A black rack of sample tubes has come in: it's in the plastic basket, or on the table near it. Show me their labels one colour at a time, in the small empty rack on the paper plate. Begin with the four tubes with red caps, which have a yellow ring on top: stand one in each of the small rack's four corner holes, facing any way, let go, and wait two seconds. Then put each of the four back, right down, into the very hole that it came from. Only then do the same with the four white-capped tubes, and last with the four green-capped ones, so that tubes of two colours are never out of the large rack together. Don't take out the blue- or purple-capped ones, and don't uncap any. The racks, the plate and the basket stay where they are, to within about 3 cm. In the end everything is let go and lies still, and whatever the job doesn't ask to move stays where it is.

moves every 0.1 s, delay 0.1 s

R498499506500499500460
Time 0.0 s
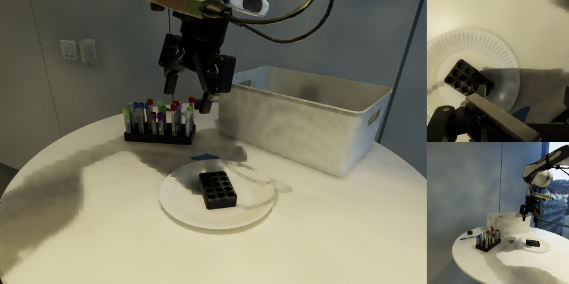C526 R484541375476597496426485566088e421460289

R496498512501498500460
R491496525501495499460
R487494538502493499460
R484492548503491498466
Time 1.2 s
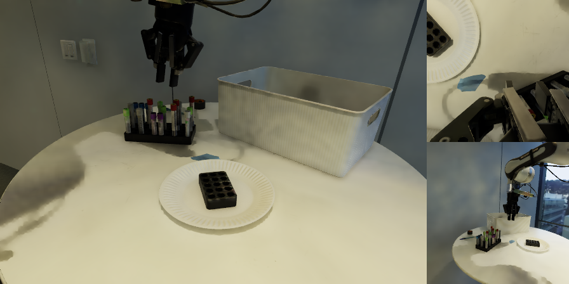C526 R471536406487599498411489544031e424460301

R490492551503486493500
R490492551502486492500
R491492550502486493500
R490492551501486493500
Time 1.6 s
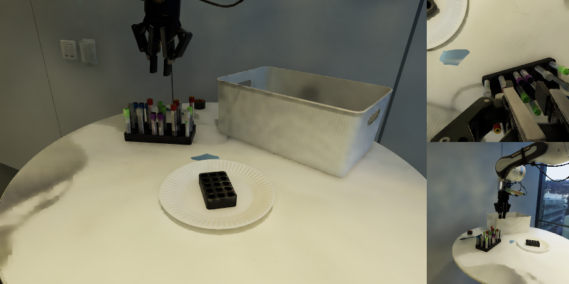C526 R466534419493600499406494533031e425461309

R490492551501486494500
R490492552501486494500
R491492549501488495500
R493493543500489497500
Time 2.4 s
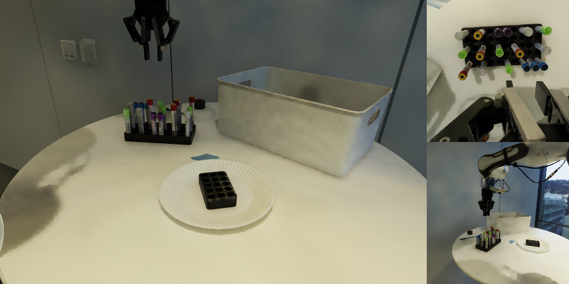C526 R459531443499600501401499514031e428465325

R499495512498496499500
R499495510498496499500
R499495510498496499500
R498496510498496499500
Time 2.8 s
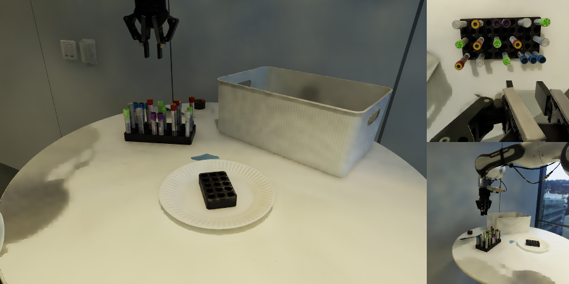C526 R458530446499600501401499512031e428466329

R498496510499496499500
R498497509499496499500
R499497506498497499500
R500497503498497499500
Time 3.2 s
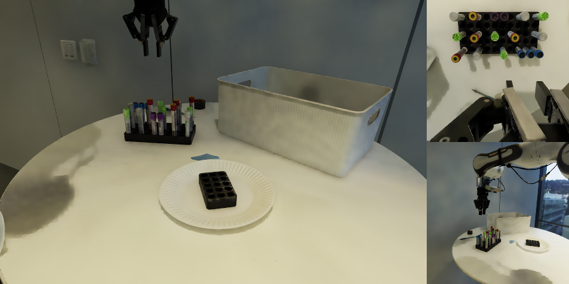C526 R457530449499600501401499510031e429467331

R501498501498498499500
R502498500
R502498499
R502498499
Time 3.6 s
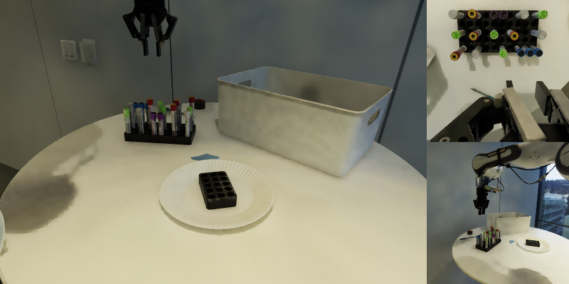C526 R457529449499600501401499510031e429468332

R501498500
hold
hold
hold
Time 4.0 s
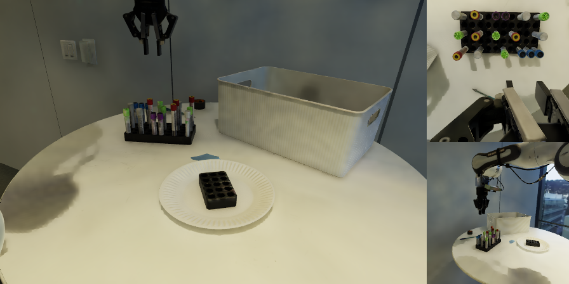C526 R457529449500600500400500509031e429468333

hold
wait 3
R503503494500503500500
R507506490500507500500
R512511481500515500500
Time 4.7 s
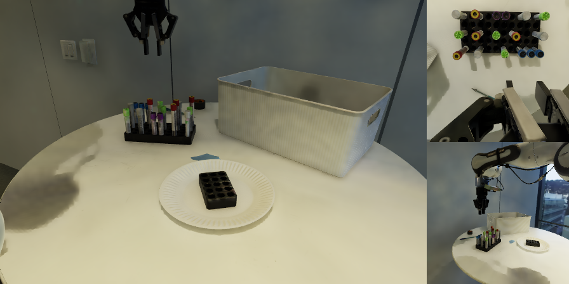C526 R457529449500600499400500509031e429468333

R517516473500522500500
R520518468501527500500
R519518467502529499500
R517517466503530499500
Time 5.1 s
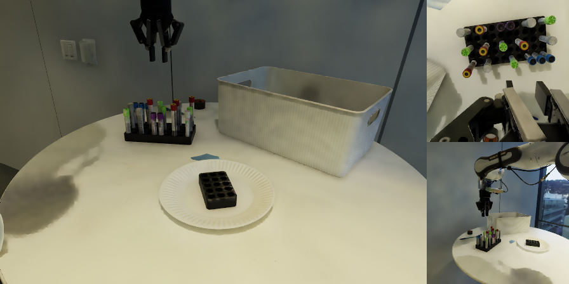C526 R463534443500600497405501530031e430467330

R515517466503531499500
R515519465503531499500
R516521465503531499500
R515524467503527499500
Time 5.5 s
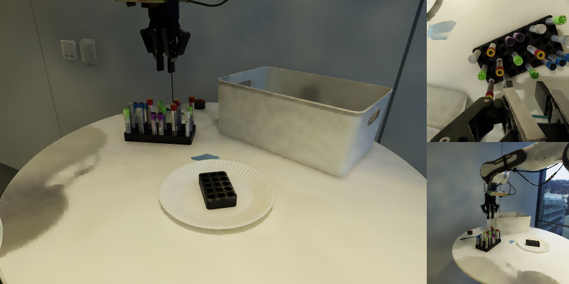C526 R468538437500600497415502552031e429465326

R513525470503523499500
R510523474504518499500
R507520478504515499500
R504514482503512499500
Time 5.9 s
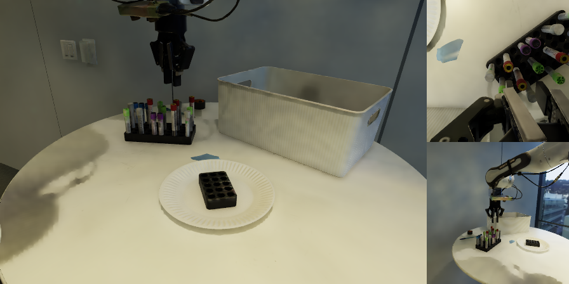C526 R472546430500600497428502569031e429464321

R502512486503509499500
R500510490503506499500
R500510492503505499500
R501511492503504500500
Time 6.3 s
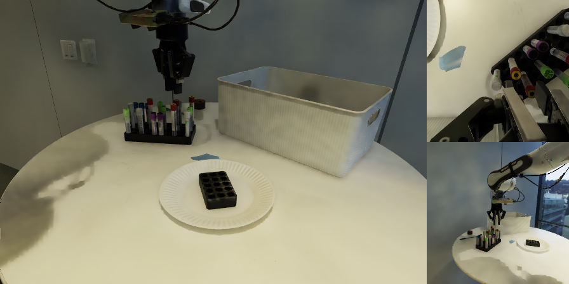C526 R473548428500600497431502572031e429463320

R501511492503504500500
R501511493503504500500
R501509493503504499500
R501506494503504499500
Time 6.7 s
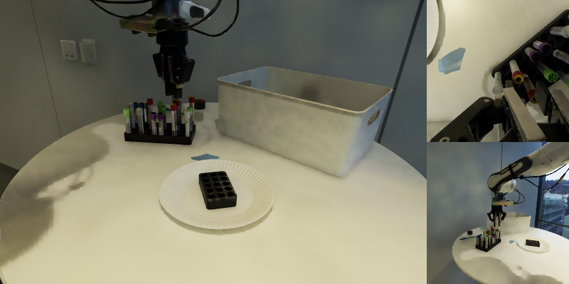C526 R473551428500600497431502572031e429463320

R501504495503504499500
R501502495503504500500
R501502495503504500500
R501501495503504500500
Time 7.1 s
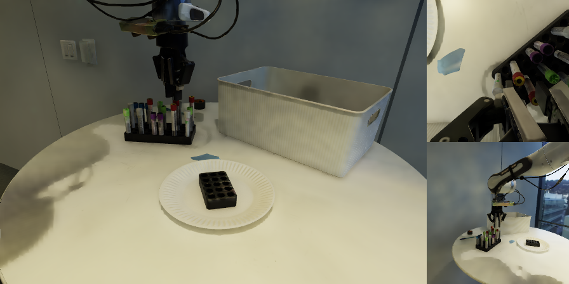C526 R473552428500600497431502573031e429463319

R500501494503503500500
R499500495502502500500
R498499496
R498499498
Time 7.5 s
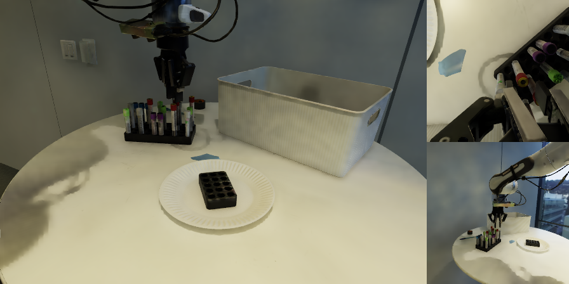C526 R473553426500600499433501575031e428463318

hold
R499500502
R500501503
R500501503
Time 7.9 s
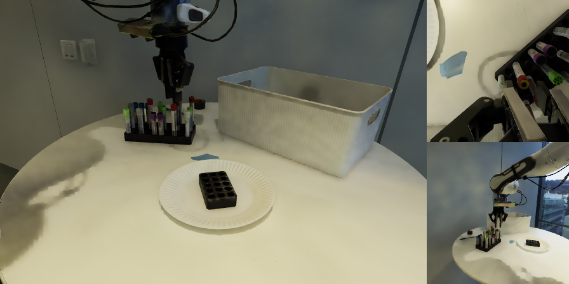C526 R473552426500600500434500575031e428462316

R500501503
R500501503
R500501503
R500501503
R500501503
R500501503
R500501503
R500500502
R500499502
R500498502
hold
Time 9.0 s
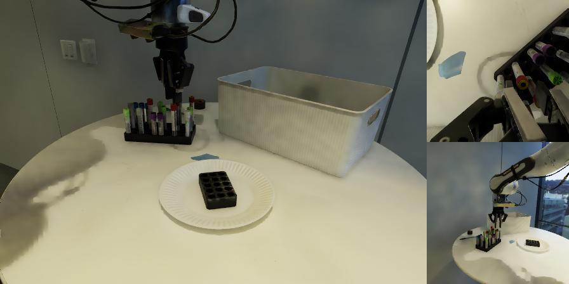C526 R473553426500600500434500575031e428462317

hold
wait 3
R499505499
R499510498
R499516498
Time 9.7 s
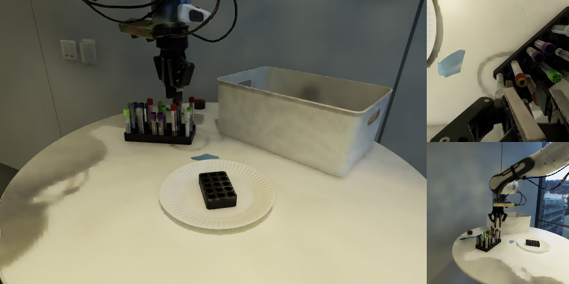C526 R473553427500600500434500575031e428463318

R499521499
R499522499
R499522498
R499515498
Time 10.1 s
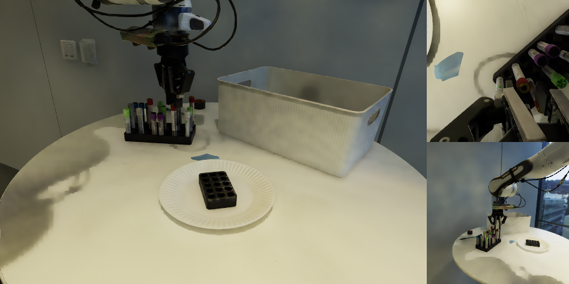C526 R473558427500600498434501575031e429463319

R499509497
R499504497
R499502497
R499502497
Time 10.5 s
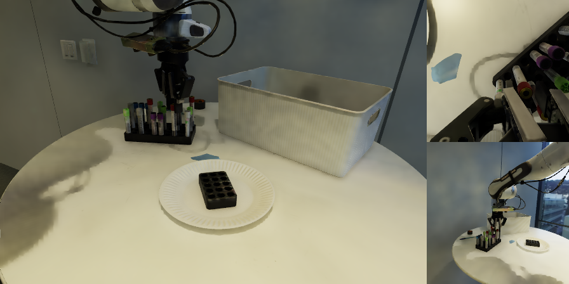C526 R473560427500600498434501575031e429463320

R499502497
R498502497502500500470
R498500496501500500470
R499498496501500500473
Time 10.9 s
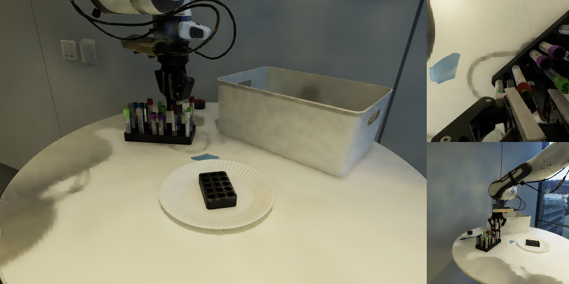C526 R473561427500600499434501575022e429463320

R499497496501500500483
R500497498500500500485
R500498498500500500485
R500500499500500500485
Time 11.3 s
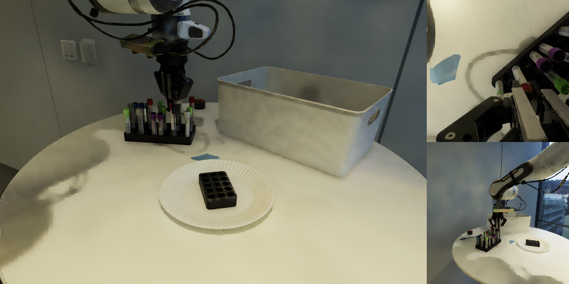C526 R472561426500600500434500575015e429463319

hold
hold
hold
hold
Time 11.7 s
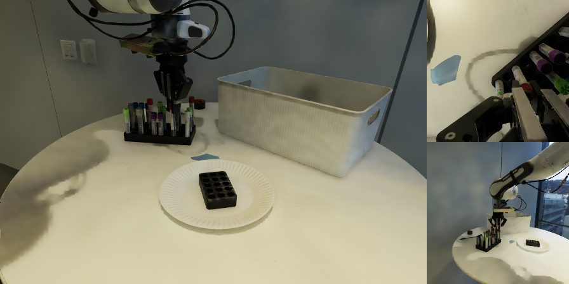C526 R472561426500600500434500575015e429463318

R500496499499500500490
R500491497498500501490
R500486497
R500482497
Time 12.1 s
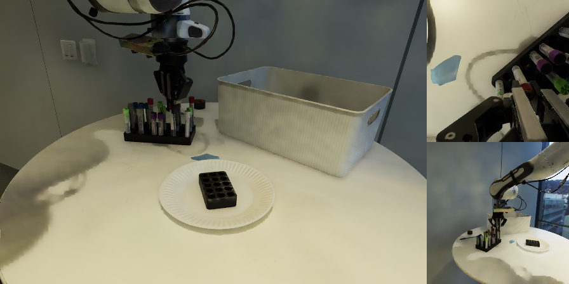C526 R472560426500600500434500575015e429463318

R500477498
R500474499
R501467499
R501461500
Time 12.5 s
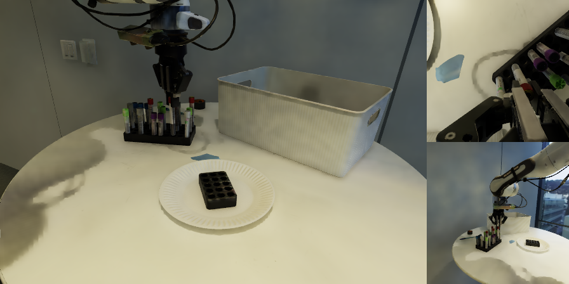C526 R472554425500600500434500575015e428462316

R505452494
R508446488
R516454477
R522464468
